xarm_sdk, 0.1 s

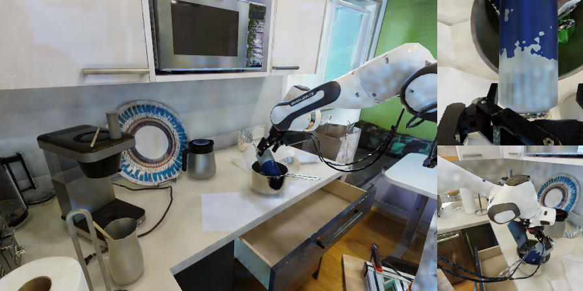R 407 522 160, 19 36 -91, -86 51 2, 88. Camera -537 323 558, 84 40 -36, 43 -90 0
arm.set_servo_cartesian([407.3, 522.3, 159.8, 178.7, 23.8, -120.9])
arm.set_gripper_position(849)

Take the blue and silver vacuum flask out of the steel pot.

arm.set_servo_cartesian([422.7, 538.7, 128.1, 180.1, 24.9, -120.6])
arm.set_gripper_position(850)
